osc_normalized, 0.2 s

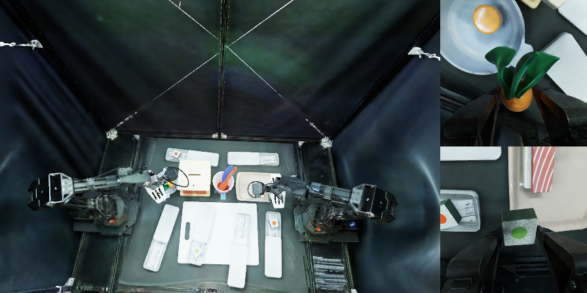R 92 -267 83, 1 1 -100, 100 3 1, 37. L 79 269 105, 1 -2 -100, -81 -59 0, 37. Camera -212 -6 1234, 43 0 -90, 3 -100 2

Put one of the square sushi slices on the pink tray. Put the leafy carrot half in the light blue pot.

[0.089, -0.007, -0.062, 0.001, -0.008, -0.010, 0.17, 0.172, -0.015, -0.030, -0.073, -0.067, 0.100, 0.19]
